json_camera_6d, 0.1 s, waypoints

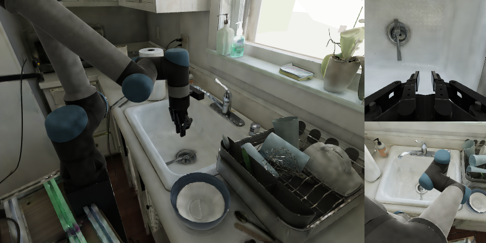R -6 35 786, 3 85 52, 54 42 -73, 24. Camera 555, -1 -84 -54
{"arm": {"position": [-0.006, 0.035, 0.786], "rotation": [0.841, -0.306, 0.446, 0.539, 0.424, -0.727], "gripper": 0.024}}

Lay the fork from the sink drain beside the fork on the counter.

{"arm": {"position": [0.028, 0.070, 0.886], "rotation": [0.837, -0.316, 0.447, 0.545, 0.418, -0.727], "gripper": 0.024}}
